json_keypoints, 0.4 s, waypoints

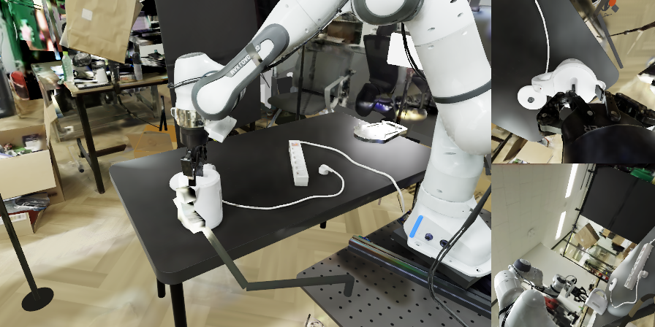R 452 471 169, -3 4 -100, -71 70 5, 53. Camera -342 790 680, 75 -46 -48, -52 -85 0
{"arm": {"points": [456.0, 465.5, 288.6, 478.3, 445.0, 166.9, 426.6, 496.4, 170.7]}}

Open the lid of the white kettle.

{"arm": {"points": [456.7, 465.2, 287.7, 462.4, 459.5, 167.1, 441.6, 480.2, 168.7]}}
